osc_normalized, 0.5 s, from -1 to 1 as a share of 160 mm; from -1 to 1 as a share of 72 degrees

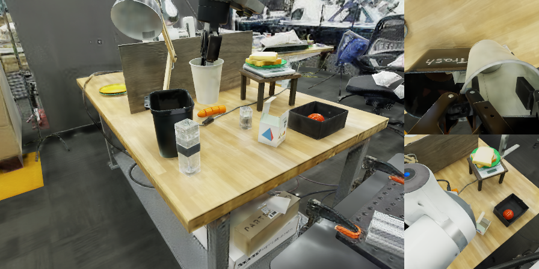R 532 172 268, 6 13 -99, -90 44 1, 50. Camera 1 554 420, 73 -50 -46, -58 -82 -4

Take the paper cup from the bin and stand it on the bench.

[-0.192, 0.016, -0.671, 0.015, 0.026, -0.006, -0.16]
